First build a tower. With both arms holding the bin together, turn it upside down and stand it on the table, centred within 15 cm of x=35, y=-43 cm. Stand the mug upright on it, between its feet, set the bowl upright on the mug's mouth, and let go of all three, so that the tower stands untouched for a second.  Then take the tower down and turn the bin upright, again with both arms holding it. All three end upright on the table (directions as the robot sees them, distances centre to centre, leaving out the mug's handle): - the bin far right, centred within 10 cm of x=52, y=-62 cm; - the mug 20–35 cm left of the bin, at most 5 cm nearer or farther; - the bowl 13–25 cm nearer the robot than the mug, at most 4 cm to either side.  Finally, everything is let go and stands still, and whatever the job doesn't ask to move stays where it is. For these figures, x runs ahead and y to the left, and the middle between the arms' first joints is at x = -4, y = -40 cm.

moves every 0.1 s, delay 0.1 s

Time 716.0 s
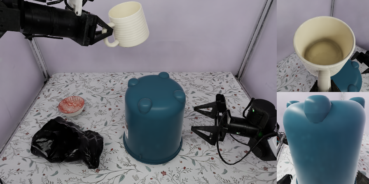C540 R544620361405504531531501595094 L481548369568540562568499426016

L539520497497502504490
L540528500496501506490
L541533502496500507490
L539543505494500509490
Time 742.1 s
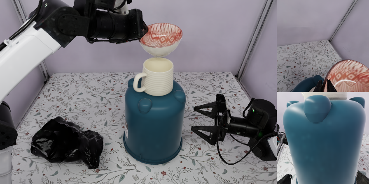C540 R544620361405504531531501595094 L503551384559536572580463453008

L500502500
L500502500
L499502500
L499503499
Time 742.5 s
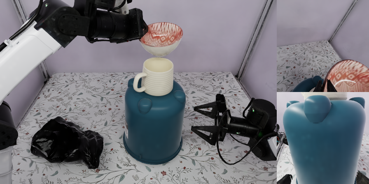C540 R544620361405504531531501595094 L504551384559536572580463453008

L499503499
L499503499
L499503499
L499503499
L499503499
L499503499
L499502499
hold
L498499499
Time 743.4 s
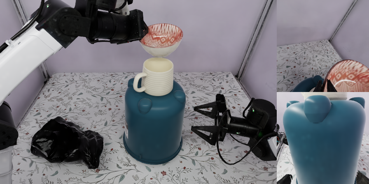C540 R544620361405504531531501595094 L504552384559537572580463453008

L498499499
L499509499498502502493
L500517500495504503493
L500517500495504503493
L499511498496505501493
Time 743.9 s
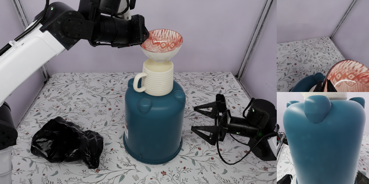C540 R544620361405504531531501595094 L505557384558541570581464453008

L497508499497503501493
L496509500497503501493
L496502500
L496496499500502499493
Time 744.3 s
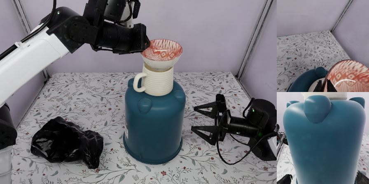C540 R544620361405504531531501595094 L505563384559547566581465453008

L495493499500501498493
L496493499
L496496499500501499493
L496499499499501499493
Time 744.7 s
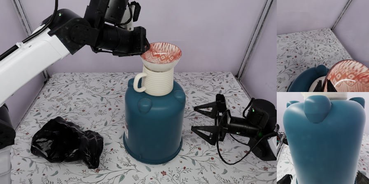C540 R544620361405504531531501595094 L505565383559549565581465453008

L496498499
L497498499
L497498500
L498497499
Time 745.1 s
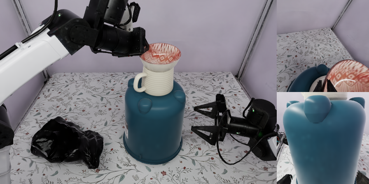C540 R544620361405504531531501595094 L505566383559549565581465453008

L498497499
L498497499
L498497499
L498496499
L499496499
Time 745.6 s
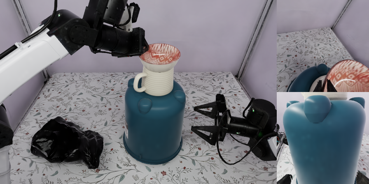C540 R544620361405504531531501595094 L505566384559549564581465453008

L499496499
L499496499
L499496499
L498497500
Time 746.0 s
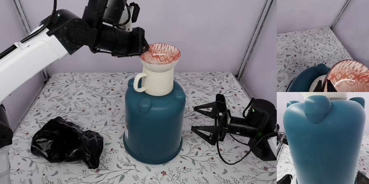C540 R544620361405504531531501595094 L505566383560549563580464452008

L499498500
L499498501
hold
hold
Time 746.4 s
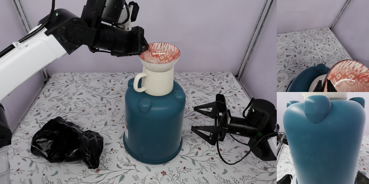C540 R544620361405504531531501595094 L504565383560549563580464452008

hold
L500500501500500501525
L500500501500500501525
L500500501500500501521
L500504501
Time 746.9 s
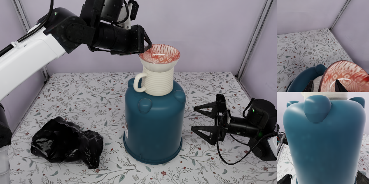C540 R544620361405504531531501595094 L504563383561547564579463451031

L500509502
L500509502
L504494506504499497500
L508478509510500491500
L505470505513500489500
L499467499513500488500
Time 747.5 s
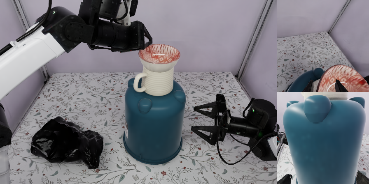C540 R544620361405504531531501595094 L505560384563542566578462450032

L489473489510500491500
L483477484508500493500
L483485482506500496500
L487493485504500498500
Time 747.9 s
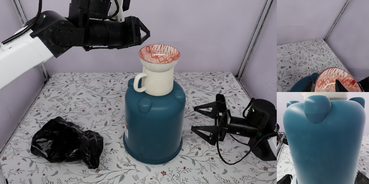C540 R544620361405504531531501595094 L502554381566532568575459447032

L492502490
L495508493
L497511494
L497509493
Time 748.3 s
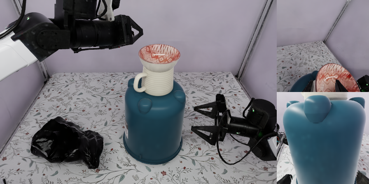C540 R544620361405504531531501595094 L498552378566530569574459447032

L496507492
L496505491
L498505492
L500504494
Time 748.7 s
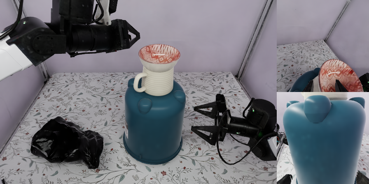C540 R544620361405504531531501595094 L495554377565530569575459447032

L503505496
L504506497
L504506497
L504507497
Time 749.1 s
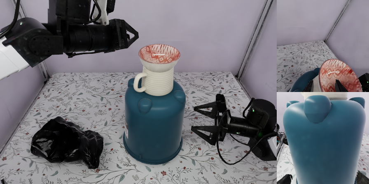C540 R544620361405504531531501595094 L495553376566529570574459447032

L504505497
L502502498
hold
hold
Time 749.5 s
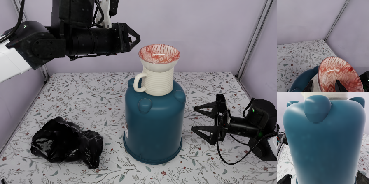C540 R544620361405504531531501595094 L496555375566530569574460447032

hold
hold
hold
hold
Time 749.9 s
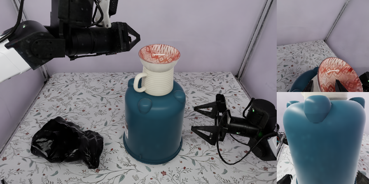C540 R544620361405504531531501595094 L496555375566529570574460446032

hold
L503509503496499505500
L507516506492499509500
L511522511490499511500
L516529515489499512500
L513535512489499511500
L511534511490499510500
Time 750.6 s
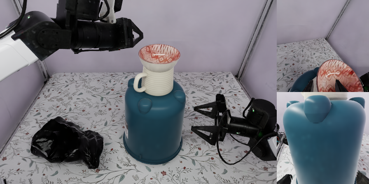C540 R544620361405504531531501595094 L498555378564535569577462448032

L509527510492499507500
L509518511494499504500
L509516511495499503500
L508517511495499503500
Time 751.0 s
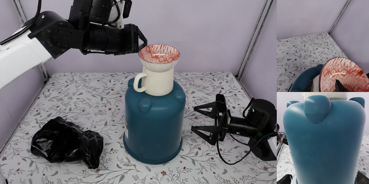C540 R544620361405504531531501595094 L501560380561542567579464450032

L509516510495500503500
L509515510496500502500
L509515510496500502500
L506514509496499502500
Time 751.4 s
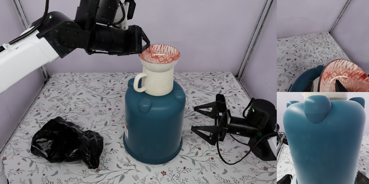C540 R544620361405504531531501595094 L503562381561543567579465450032

L505512508497499502500
L504510507497499501500
L503509506497500501500
L503510505497500501500
